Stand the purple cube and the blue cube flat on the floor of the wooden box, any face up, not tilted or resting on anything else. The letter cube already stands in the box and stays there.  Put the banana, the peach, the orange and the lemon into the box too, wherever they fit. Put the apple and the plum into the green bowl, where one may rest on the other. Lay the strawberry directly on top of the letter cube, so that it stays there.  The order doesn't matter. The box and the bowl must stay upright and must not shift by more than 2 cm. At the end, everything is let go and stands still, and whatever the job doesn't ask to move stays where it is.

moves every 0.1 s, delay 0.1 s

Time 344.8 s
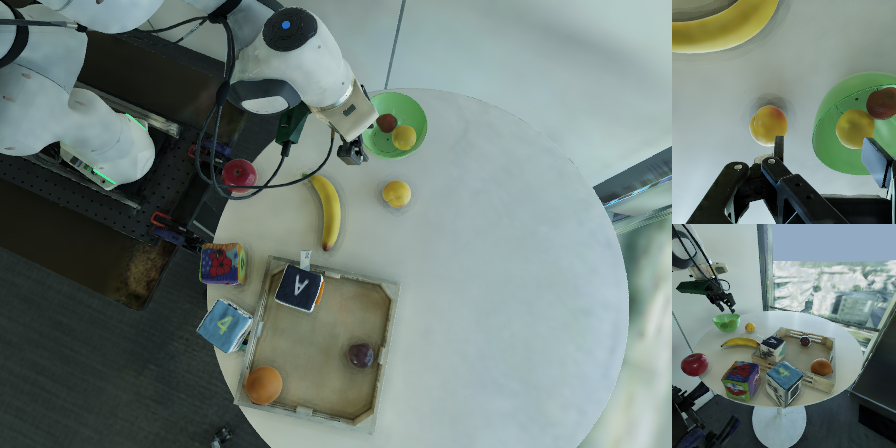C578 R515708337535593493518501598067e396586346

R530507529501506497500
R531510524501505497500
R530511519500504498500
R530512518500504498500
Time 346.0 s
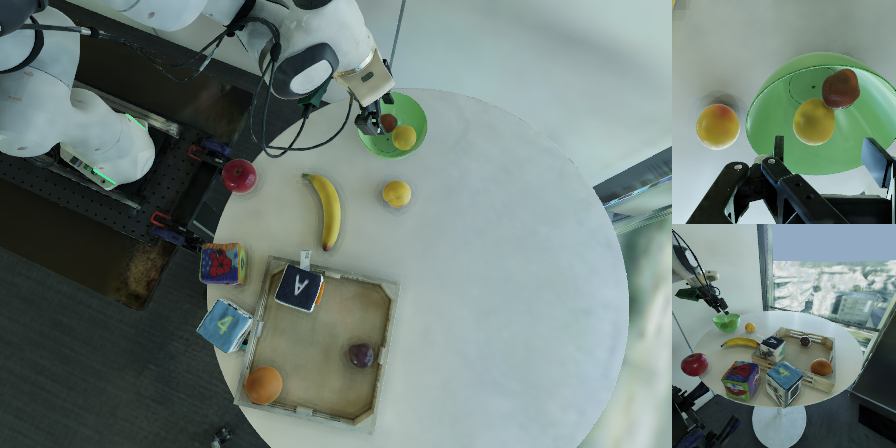C578 R525715353538592489529500596067e408591346

R518509502
R517508501
R516506500
R514505500
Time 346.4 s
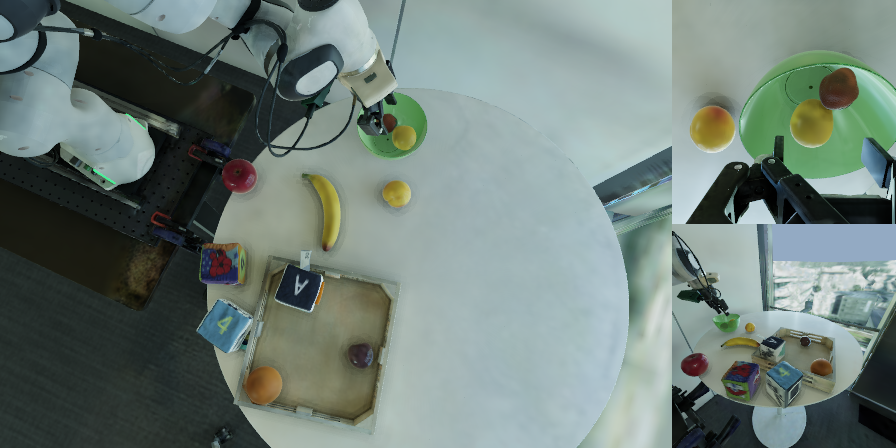C578 R527717353537592489529500596067e410592346

R514504500
R513504500
R513503501
R511504501
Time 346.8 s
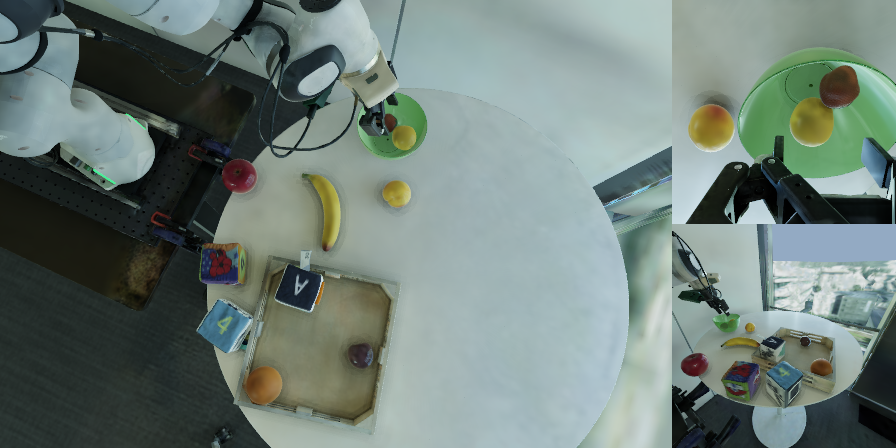C578 R528717353538592489529500596067e411592346

R508503501
R504502500
hold
hold
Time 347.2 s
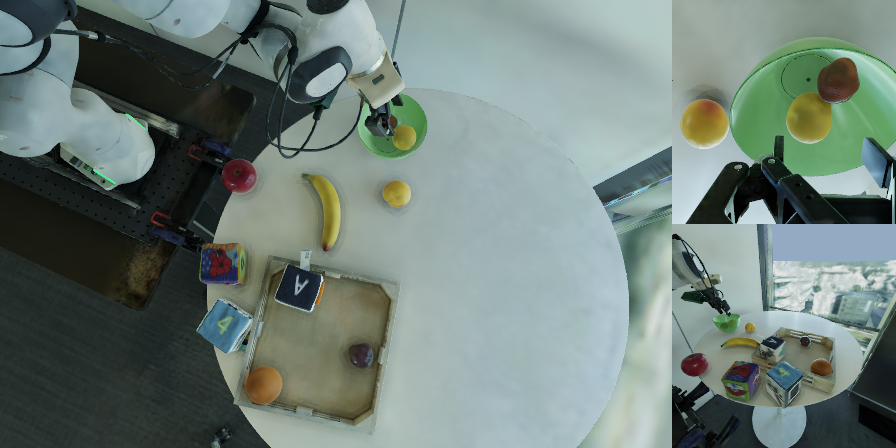C578 R531718353538592489529500596067e414594346

R498498500
R498498500
R498498500
R498498500
R498498500
R498498500
R498498500
R498498500
R498499500
R498499500
R498500500
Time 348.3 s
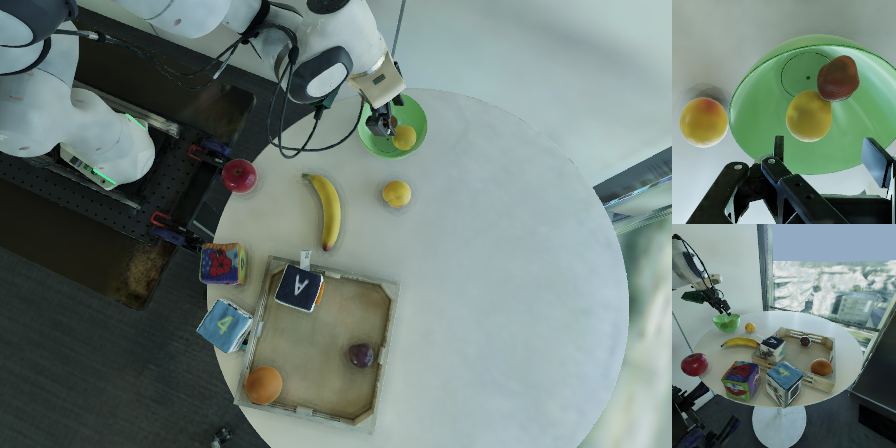C578 R531718353539592489529500596067e414594346

R497500499
R497501499
R497501499
R498500499
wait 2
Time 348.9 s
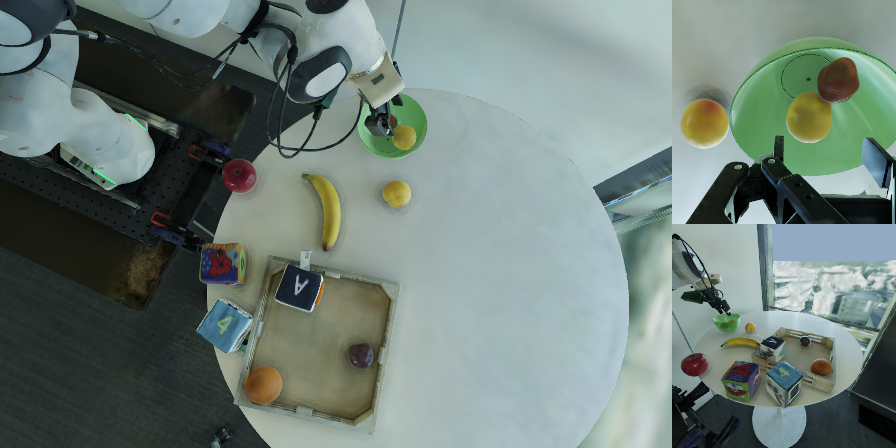C578 R530718353538592489529500596067e414594346

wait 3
R505512497500499500500
R510524494500498499500
R512528495
R514530498
R517531501
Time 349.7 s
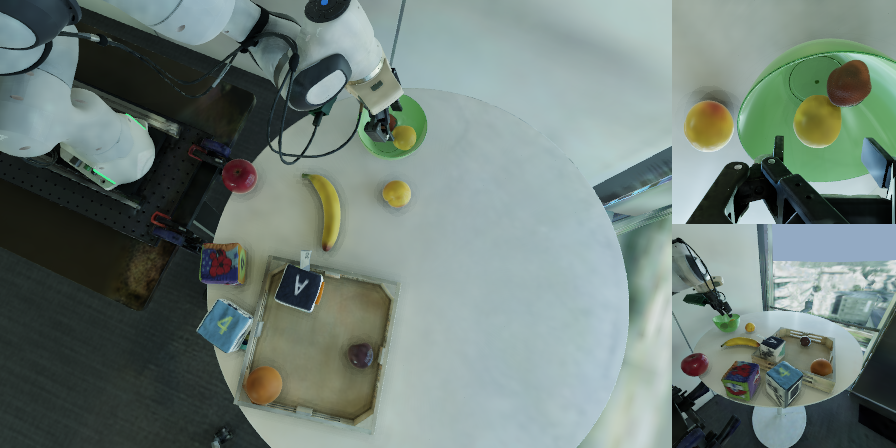C578 R530722351539591488528500596067e416595346

R521528502
R522526502
R522524502
R520521502
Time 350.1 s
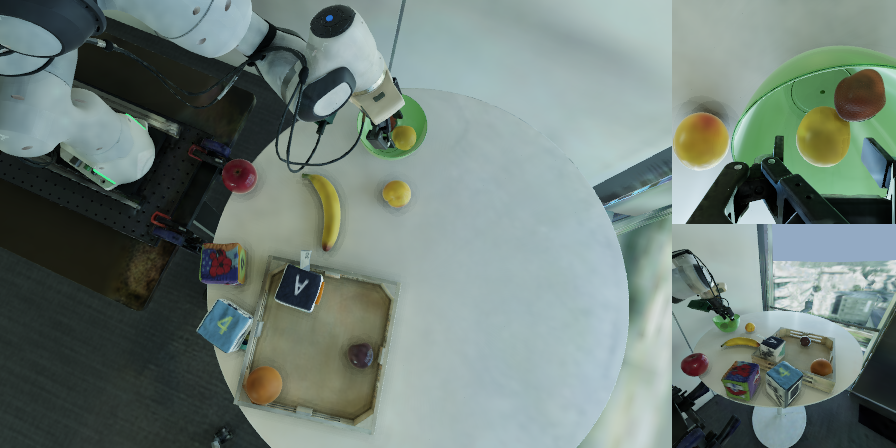C578 R532728350539592489528500596067e421598346

R518519502
R517517502
R516515503
R515514503
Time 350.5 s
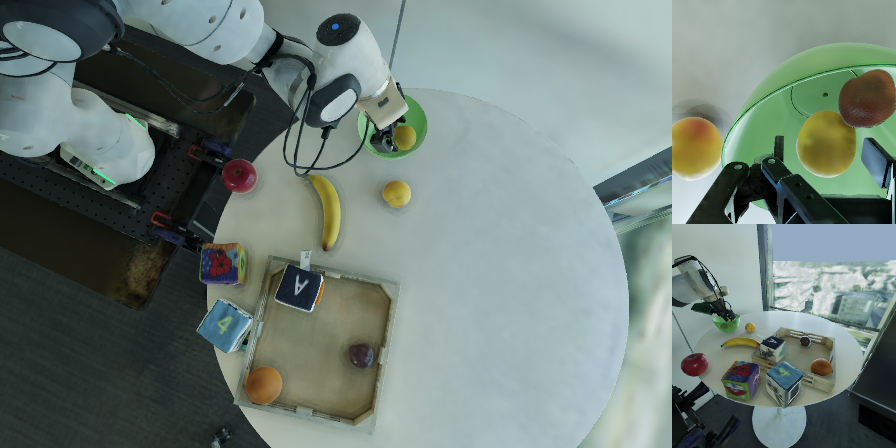C578 R534732350539592489528500596067e424600346

R514513503
R513511503
R512509503
R511507503
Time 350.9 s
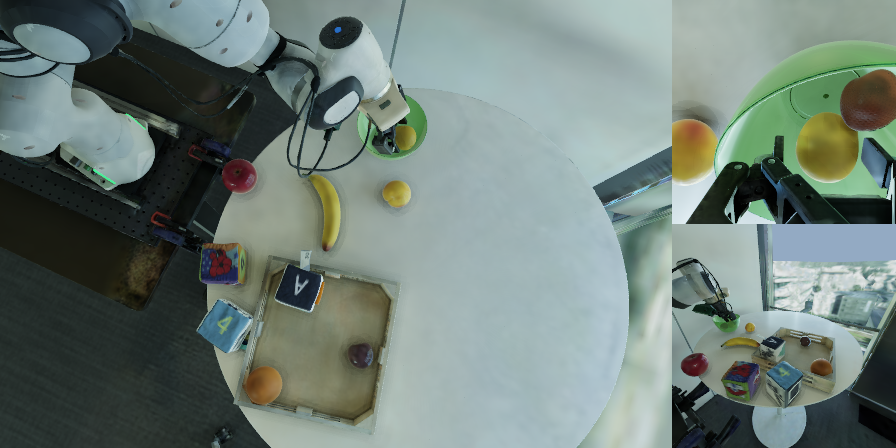C578 R535734350539592489528500596067e426602346

R511507503
R509507502
R506506501
R504503501500500500460
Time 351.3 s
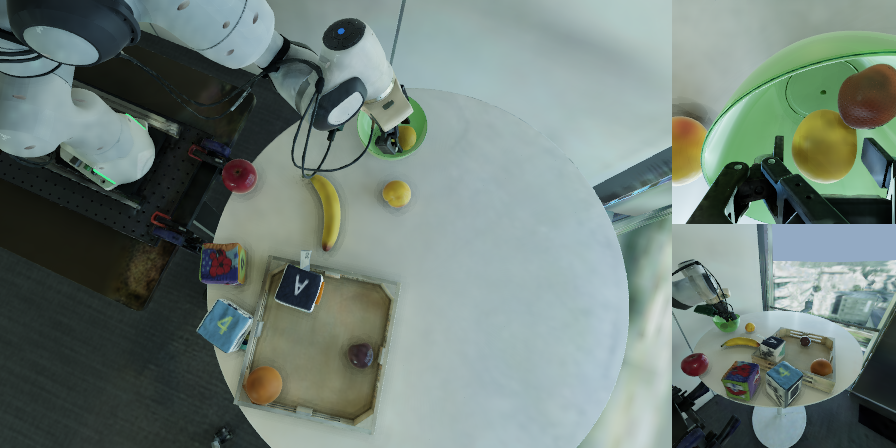C578 R537735351539591489527500596067e427603346

R501500500500500500460
R499497500500500500460
R497495500500500500460
R497496500500500501460
